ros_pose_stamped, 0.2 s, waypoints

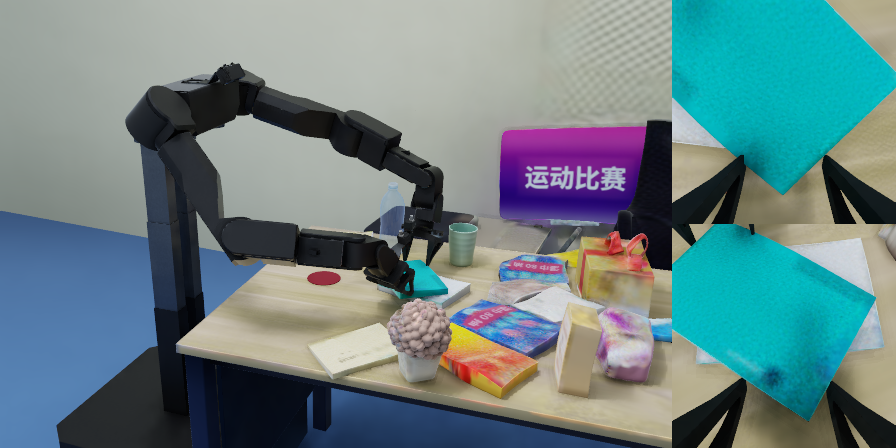R 571 -61 46, 27 56 -79, 91 -42 2, 69. L 572 121 49, -6 -36 -93, -98 20 -1, 64. Camera 977 -1674 820, -31 88 -34, 94 34 0
right_pose: {position: {x: 0.5711, y: -0.0607, z: 0.0456}, orientation: {x: -0.796, y: -0.509, z: -0.280, w: 0.169}}
right_gripper: {position: 0.0685}
left_pose: {position: {x: 0.5717, y: 0.1214, z: 0.0485}, orientation: {x: 0.621, y: -0.761, z: 0.122, w: 0.142}}
left_gripper: {position: 0.0640}

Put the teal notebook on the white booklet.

right_pose: {position: {x: 0.5686, y: -0.0564, z: 0.0441}, orientation: {x: -0.796, y: -0.509, z: -0.277, w: 0.175}}
right_gripper: {position: 0.0759}
left_pose: {position: {x: 0.5710, y: 0.1181, z: 0.0483}, orientation: {x: 0.617, y: -0.764, z: 0.122, w: 0.143}}
left_gripper: {position: 0.0707}
